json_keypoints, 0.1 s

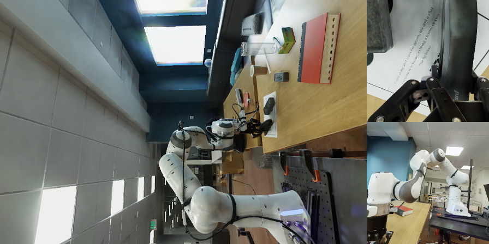R 380 531 32, -3 0 -100, -94 -35 3, 41. Camera 208 -823 499, 16 99 5, 0 5 -100
{"arm": {"points": [383.4, 531.2, 152.1, 409.0, 541.7, 31.4, 351.5, 520.0, 32.9]}}

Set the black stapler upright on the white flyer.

{"arm": {"points": [386.7, 538.4, 141.7, 396.9, 541.5, 21.7, 376.6, 534.2, 21.7]}}
